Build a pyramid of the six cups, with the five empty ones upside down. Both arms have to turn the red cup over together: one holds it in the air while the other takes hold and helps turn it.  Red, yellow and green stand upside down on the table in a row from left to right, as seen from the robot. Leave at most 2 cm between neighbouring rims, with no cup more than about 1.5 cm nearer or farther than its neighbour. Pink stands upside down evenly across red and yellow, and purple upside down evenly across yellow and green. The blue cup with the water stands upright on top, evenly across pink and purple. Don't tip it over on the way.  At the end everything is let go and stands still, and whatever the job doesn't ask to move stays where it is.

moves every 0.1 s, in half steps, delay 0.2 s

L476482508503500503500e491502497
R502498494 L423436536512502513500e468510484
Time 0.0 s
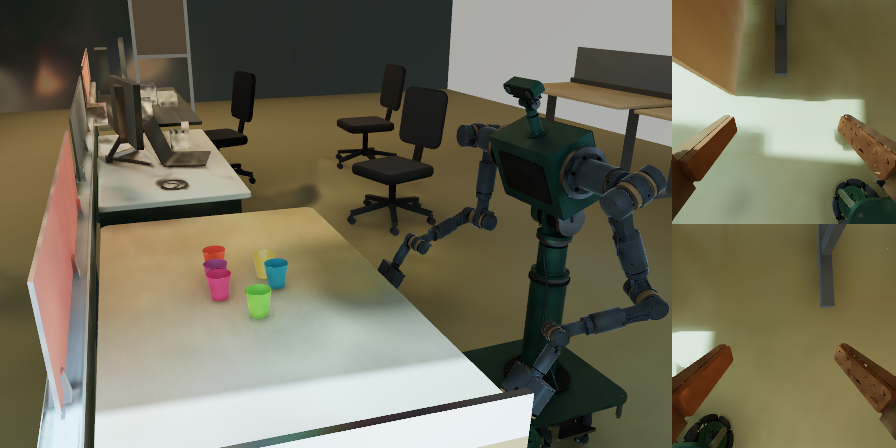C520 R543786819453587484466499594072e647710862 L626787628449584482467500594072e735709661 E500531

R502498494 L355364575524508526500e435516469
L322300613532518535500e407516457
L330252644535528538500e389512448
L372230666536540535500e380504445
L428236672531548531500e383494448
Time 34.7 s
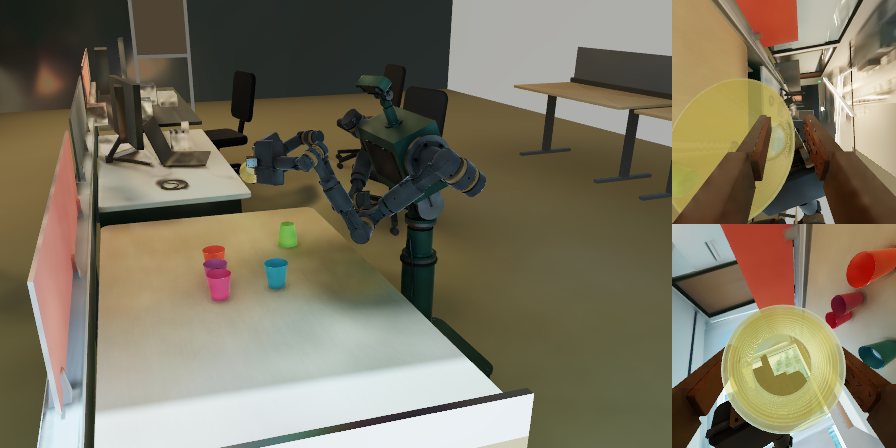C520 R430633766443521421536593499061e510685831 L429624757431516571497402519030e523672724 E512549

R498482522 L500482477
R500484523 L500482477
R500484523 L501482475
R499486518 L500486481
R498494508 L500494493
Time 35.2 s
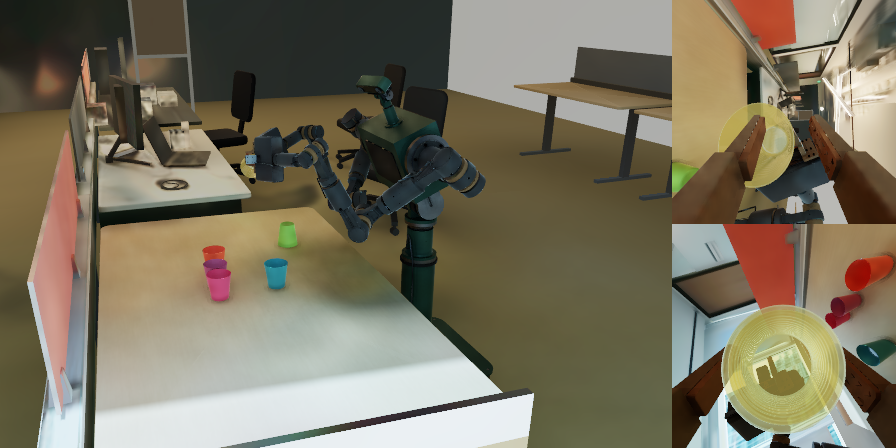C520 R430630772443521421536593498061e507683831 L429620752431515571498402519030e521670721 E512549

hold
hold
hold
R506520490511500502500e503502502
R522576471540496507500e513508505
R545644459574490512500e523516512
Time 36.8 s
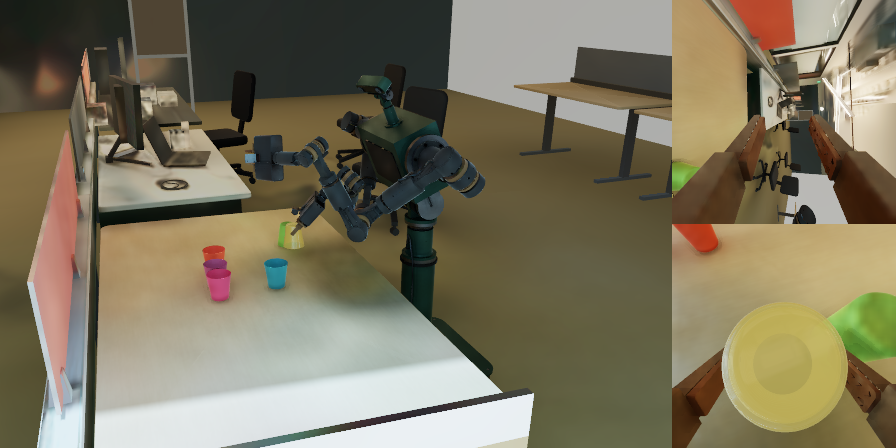C520 R463696780436577499499501600061e523691838 L429619750431515571498402519030e520669719 E512549

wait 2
L492510502497500498500e498498499
L469538505487496495500e496496495
L444574508473492491500e494494494
L428612508459490487500e492490490
L422638502445490486500e488486488
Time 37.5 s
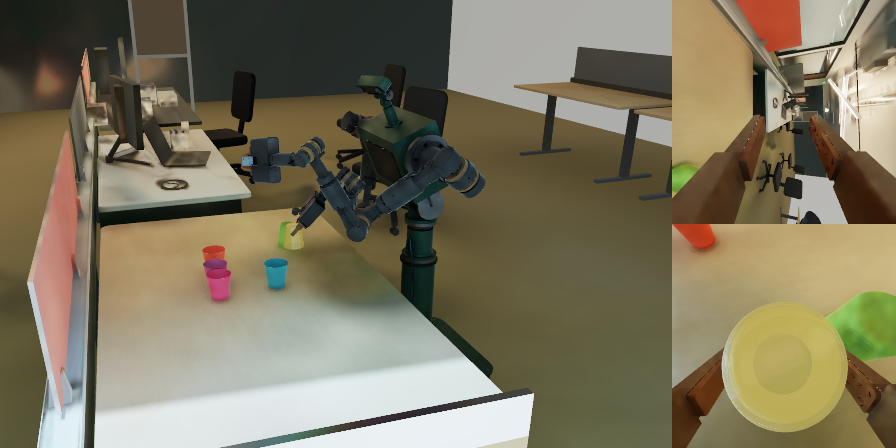C520 R463696780436577499499500600061e523691838 L424625751430522568494403525030e520669719 E512549

L424656487434492486500e487484487
L431662468428492488500e488482486
L442656449425494490500e488484486
L456642434422498491500e488484488
L468618425428502492500e489482491
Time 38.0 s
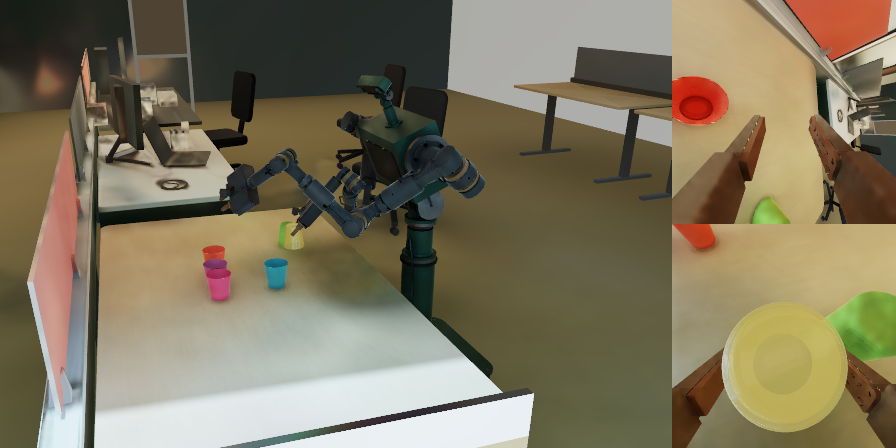C520 R463696780436577499499500600061e523691838 L404664747430562536480434572030e517665716 E512549

L478590428439504494500e491486492
L485562442452504495500e492488493
L493534465472502497500e495490497
L497512486489500498500e497496498
hold
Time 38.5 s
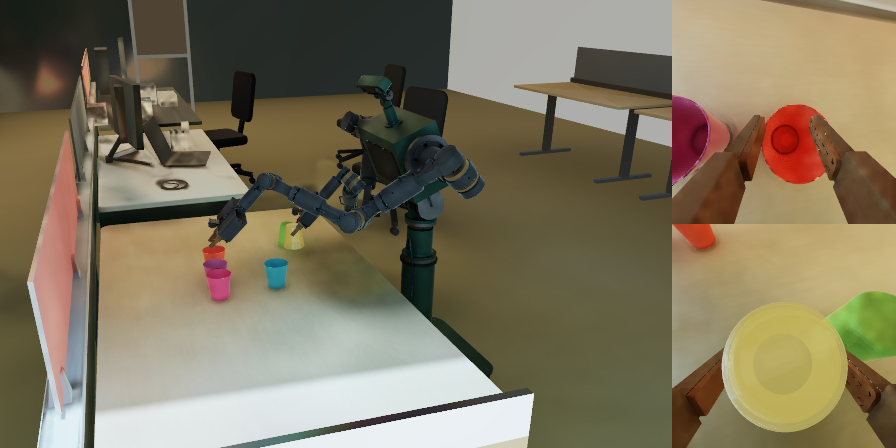C520 R463696780436577499499500600061e523691838 L397689730434575498478484596030e515662714 E512549

hold
hold
hold
R498508499 L502512501
R498514499 L503524499
R500516500 L504530498
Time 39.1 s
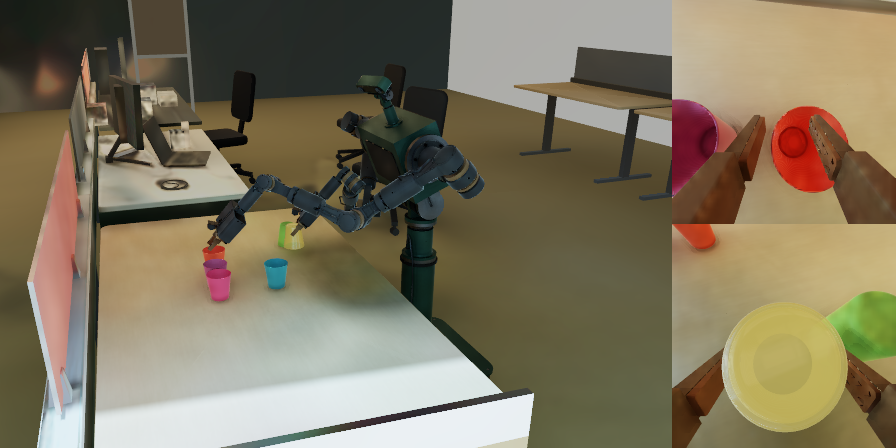C520 R463696780436577499499500600061e523691838 L397690729434575495478487597030e515662713 E512549

R500514500 L504524498
R500512500 L501524498
R500510500 L500528500
R500512500 L501528498e510514515
R500510500 L503520499500502500484e509510517
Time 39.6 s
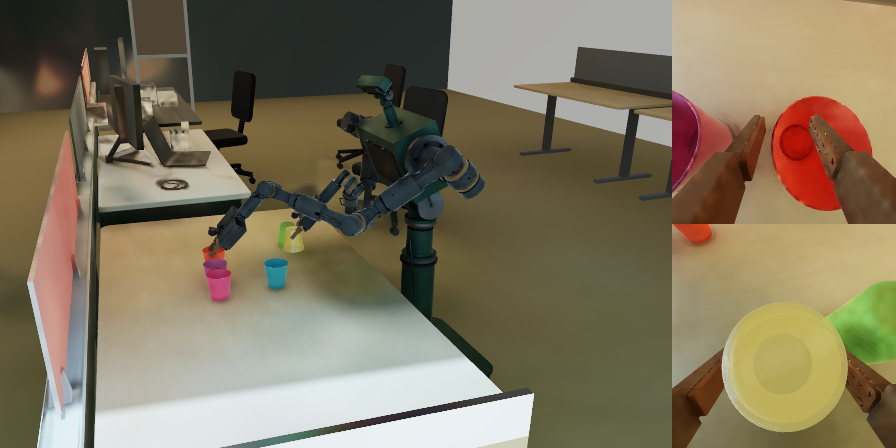C520 R462699780436577499500500600061e523692839 L397696729434575496479487597030e516664713 E512549

R499508502 L502514504503502499484
R500504500500500500514 L500508500501500498478
R500500500500500500511 L500502500500500500483
R500498500500500500506 L500498500500500500492
hold
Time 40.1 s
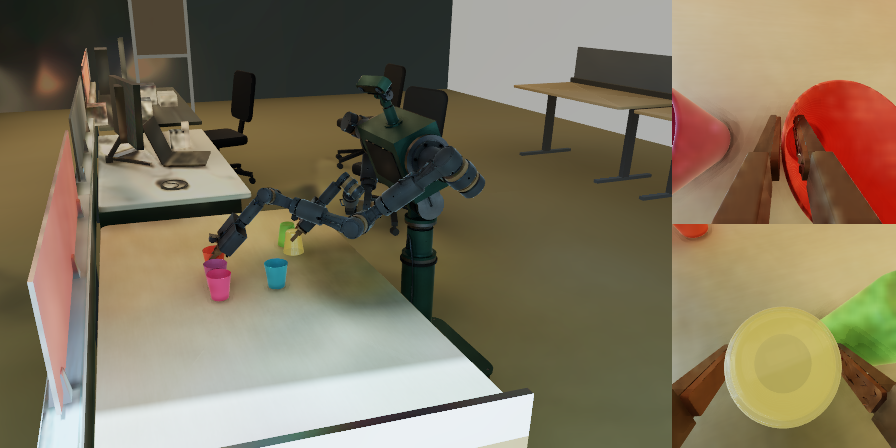C520 R462701780436577499500500600069e524693840 L397701727435576496478487597006e518667715 E512549

R500488500 L499492502
R500476500 L500486500
R500470500 L500482500e499496513
R500470500 L500482500e501496514
R500470500 L500482504
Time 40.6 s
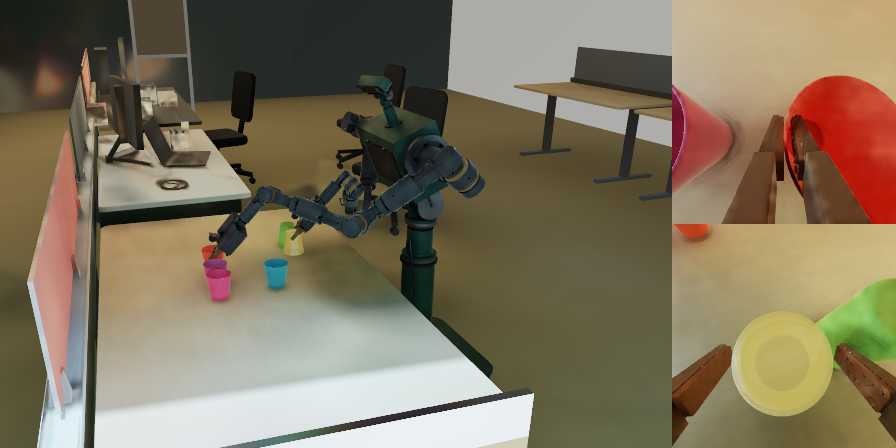C520 R463698780436577500499499600071e523692838 L397699727435576495478487597004e517666715 E512549

R501474498 L499484502
R499474497 L499484502
R498472499 L500482500
R500470500 L500482500
R500470500 L498482499
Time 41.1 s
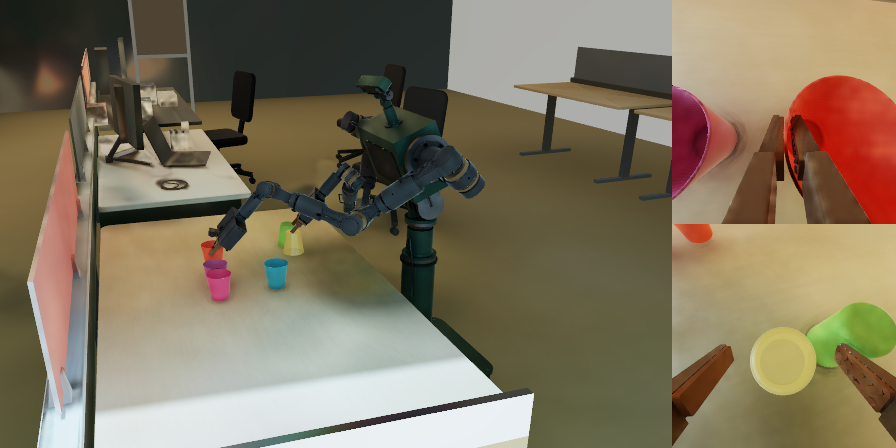C520 R463692780436577500499499600071e522689835 L397695727435576495478487597004e517664717 E512549

R500470500 L500482500
R501474498 L500484500
R501474498 L499484502e499494513
R500472500 L499482502e498492515
R500470500 L500482504
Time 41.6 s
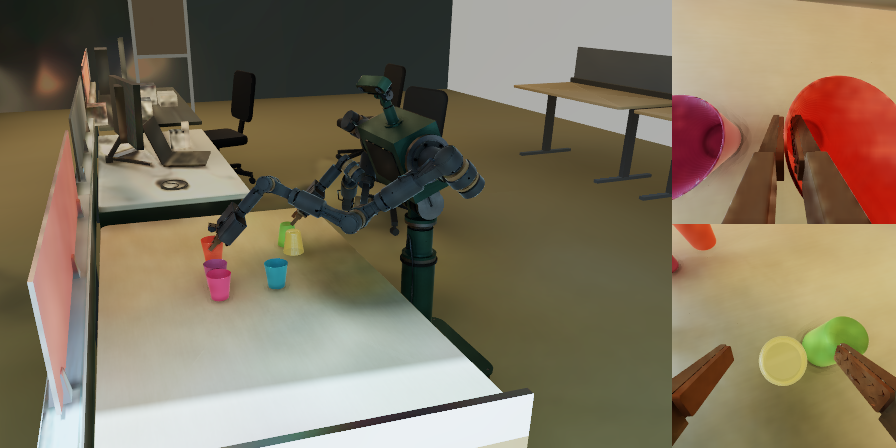C520 R463685780436577500499499600072e520686832 L397691727435576495478487597004e516663717 E512549

R498470499 L500482500
R498470499 L500482500
R500474500 L500484500
R500486500 L500490500
R500496500
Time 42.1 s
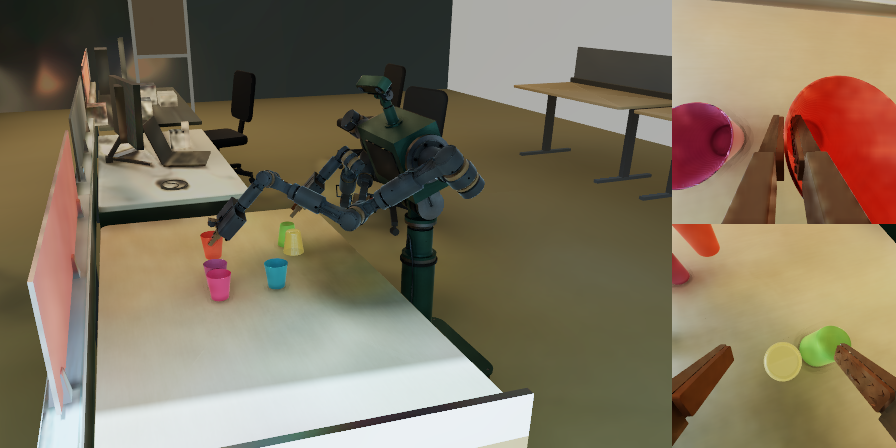C520 R463677780436577500499500600072e518682828 L398686727435576495478487597004e515661719 E512549

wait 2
R500502496498500499500e502500501
R500512484494494494500e503502502
R501524468488488488500e507506504
R502534454481484482500e509508505
R506540439473480475500e513508505
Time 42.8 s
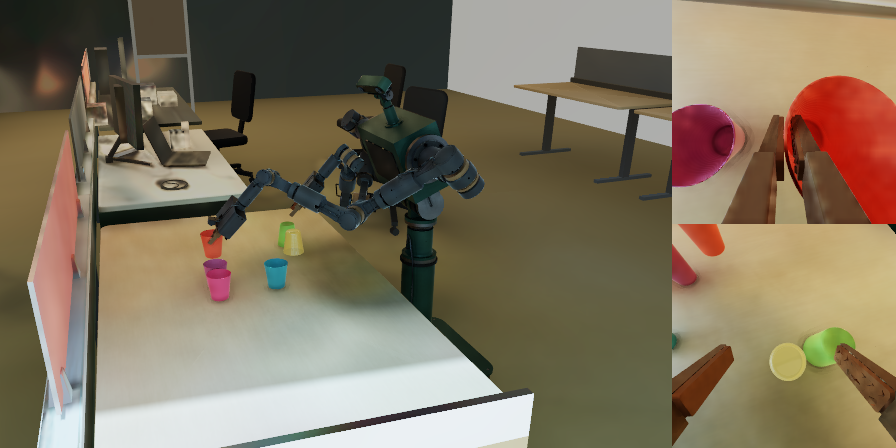C520 R462678777439579494495504600072e519682828 L398685727435576495478487597004e515661719 E512549

R514542427466478471500e516510505
R520538419459478466500e518512509
R525526415452480464500e521512508
R529508412444484462500e523512509
R527490416438490459500e525512508
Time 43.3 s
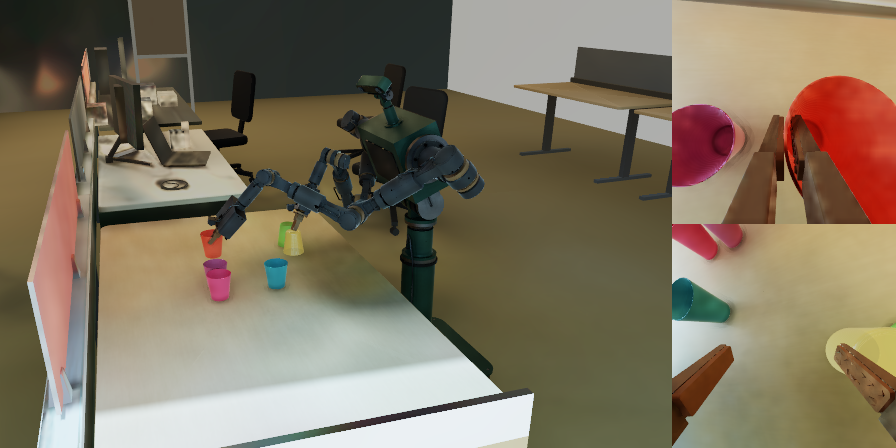C520 R466687758464584459482537591072e522684830 L398685727435576495478487597004e515661719 E512549

R517468424434496458500e527512509
R504448439430502458500e529512510
R484432460428510457500e531512511
R463422485428516457500e533512511
R440418511430522458500e533510511
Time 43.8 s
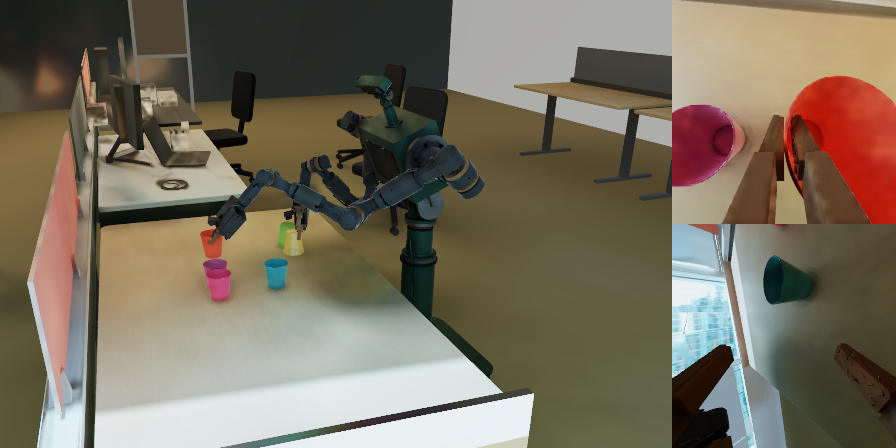C520 R470679737494550413501587550072e529688832 L398685727435576495478487597004e515661719 E512549

R420424536431530459500e534508509
R409436560436534462500e534508509
R403454577443534463500e530506509
R403470589449534465500e525504505
R410486593457532470500e523502504
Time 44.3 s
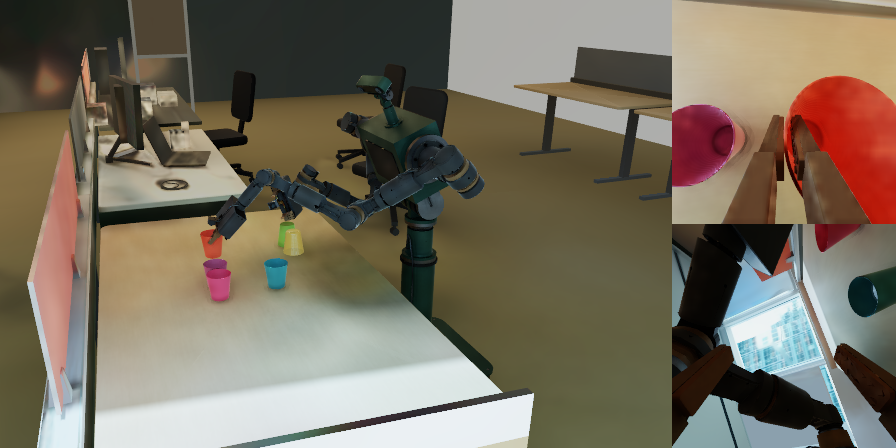C520 R451658745478491403540590483072e538690835 L398685727435576495478487597004e515661719 E512549

R423498589464528474500e519502504
R437504579473524479500e517502503
R455508559481518484500e512500503
R477504535489510491500e508500502
R492502514496504495500e504500500
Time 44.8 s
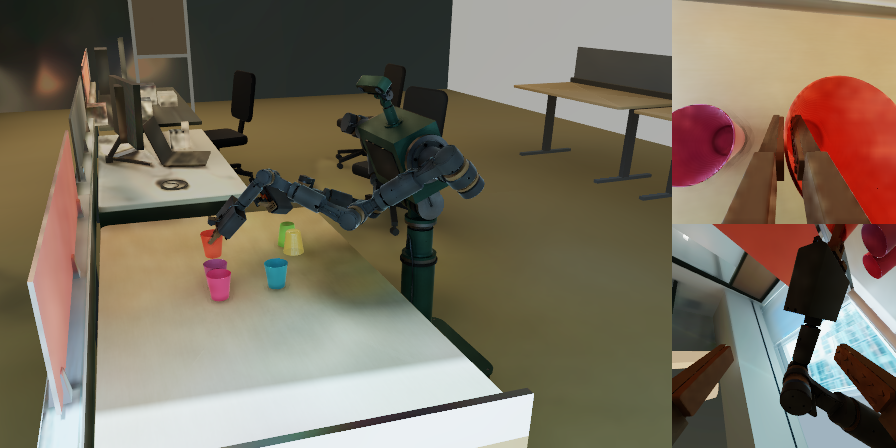C520 R430655767449469420549566443072e543691836 L398685727435576495478487597004e515661719 E512549

hold
hold
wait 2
L501496503503498502497e500502500
L507482511513496501497e502504497
L515462521527494502497e503506495
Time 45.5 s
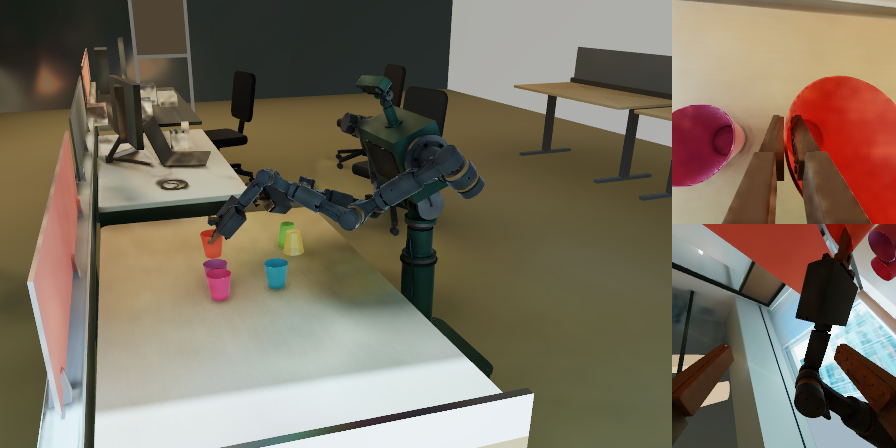C520 R428656770445468423549562439072e544691836 L397684728434575496478486597004e515661718 E512549

L525442529537494504497e505512491
L537428536544496505497e507516488
L547416538548498505497e508518486
L558408539549500504497e508518486
L568404538546504504497e508518486
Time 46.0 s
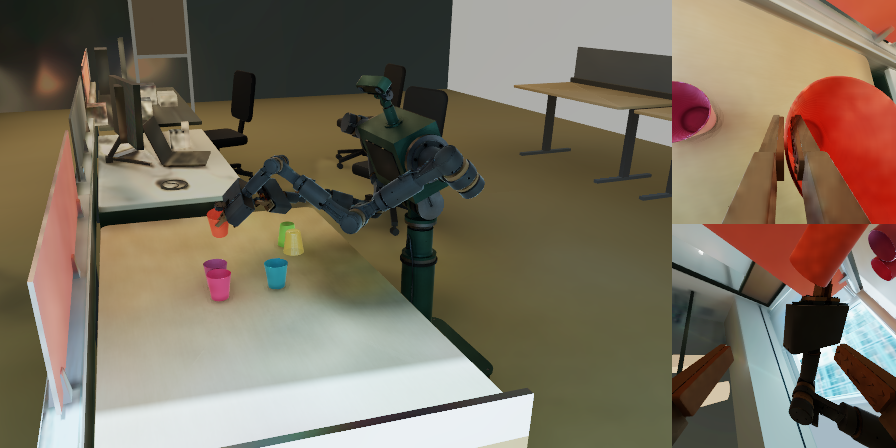C520 R428656770445468423549562439072e544691836 L406668737432571520476453585004e516664717 E512549

L575408535542508504497e509518489
L574418528535510504497e509516489
L569432520527510505497e508514491
L557450513520508502497e507512492
L535472507511504502497e503506495
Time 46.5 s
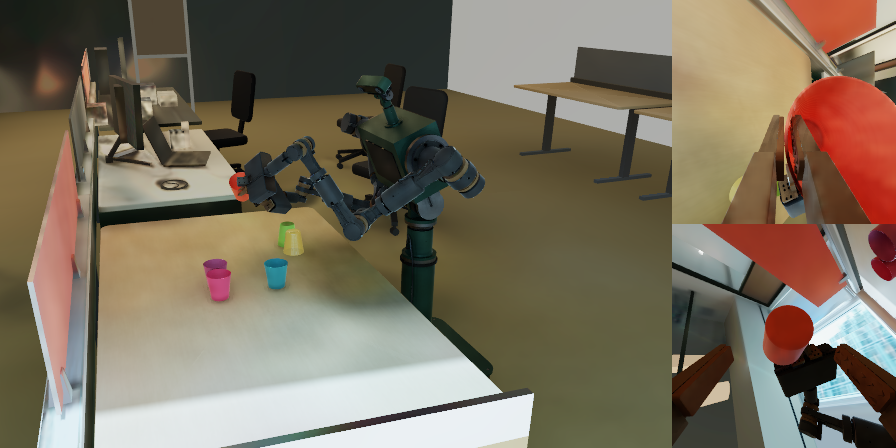C520 R428656770445468423549562439072e544691836 L424647746433557547482426565004e518667714 E512549

L512490503e501504498
hold
hold
hold
hold
